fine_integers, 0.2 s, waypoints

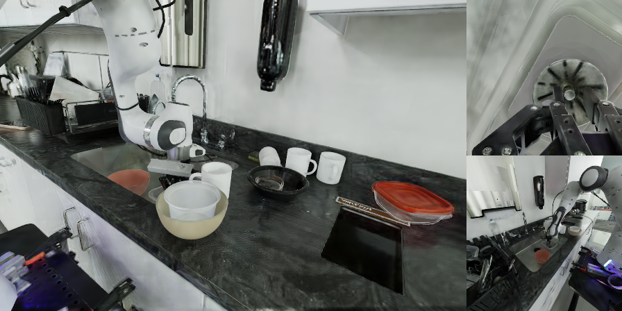R 529 64 26, -1 0 -100, -40 92 1, 25. Camera 16 -461 490, 80 48 -36, 54 -84 8
52871,6426,2611,6407,-30626,-50,2515

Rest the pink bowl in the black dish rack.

52871,6426,10611,6449,-30722,-44,2444
